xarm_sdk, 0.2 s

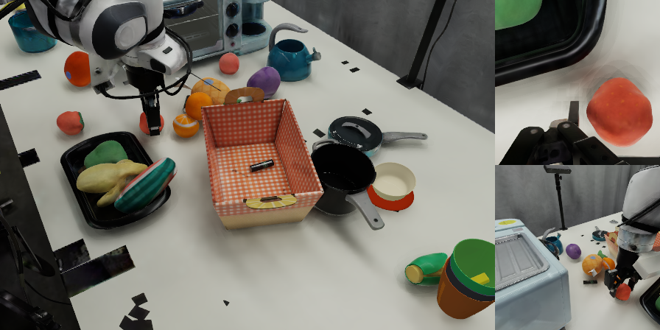R 522 254 25, -3 9 -100, 29 95 8, 70. Camera 291 -458 585, 41 59 -69, 83 -56 0
arm.set_servo_cartesian([521.6, 254.1, 24.7, 175.5, -3.1, 163.5])
arm.set_gripper_position(681)

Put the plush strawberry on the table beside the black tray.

arm.set_servo_cartesian([519.4, 247.6, 76.0, 175.5, -3.3, 163.5])
